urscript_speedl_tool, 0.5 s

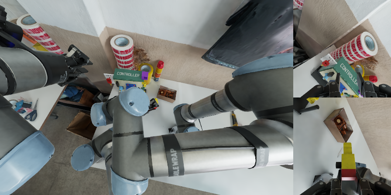R 87 487 144, 70 65 29, 55 -75 36, 27. L -209 277 236, 10 71 70, 65 -58 49, 36. Camera 762, 7 92 38, 100 -7 0

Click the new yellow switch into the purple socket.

speedl(in_tool([0.146, 0.013, -0.061, -1.07, 0.47, -0.02]), a=5) # right
rq_move(254) # right
speedl(in_tool([0.000, 0.000, 0.000, 0.00, 0.00, 0.00]), a=5) # left
rq_move(149) # left
